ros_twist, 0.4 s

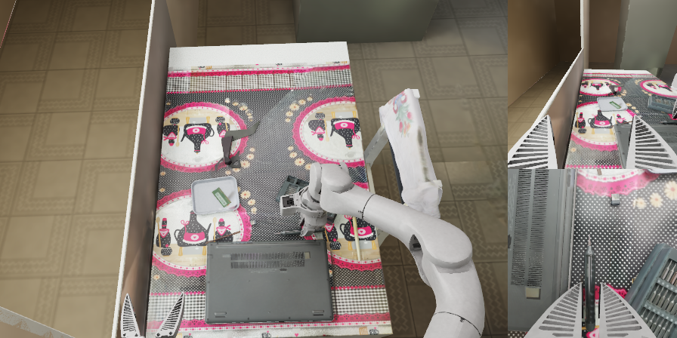R 535 -131 25, 0 10 -100, 100 5 0, 25. L 289 256 234, 94 0 -35, 0 -100 2, 119. Camera 36 6 1309, 49 1 -87, -2 -100 -2

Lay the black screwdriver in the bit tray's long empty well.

right_twist: {linear: {x: 0.000, y: 0.000, z: -0.010}, angular: {x: 0.00, y: 0.00, z: 0.00}}
right_gripper: {position: 0.025}
left_twist: {linear: {x: 0.000, y: 0.000, z: 0.000}, angular: {x: 0.00, y: 0.00, z: 0.00}}
left_gripper: {position: 0.119}
